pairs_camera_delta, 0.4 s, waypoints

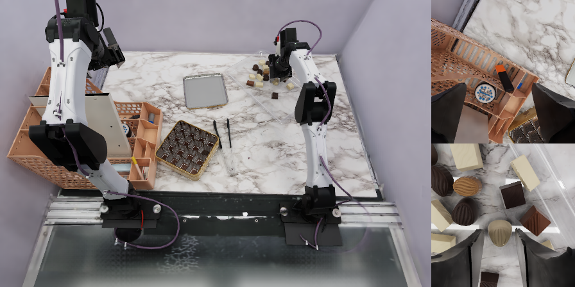R 275 -298 1089, -5 -3 100, 100 -7 5, 38. L -354 -238 751, -33 -12 94, 87 -44 25, 85. Camera 839, 0 -48 -88

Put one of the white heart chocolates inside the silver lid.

R: position x=+0 y=+1 z=+1 rotation rx=-0.1 ry=+0.0 rz=+0.0 grip=-38 | L: position x=+0 y=+0 z=+0 rotation rx=+0.0 ry=+0.0 rz=-0.1 grip=+1
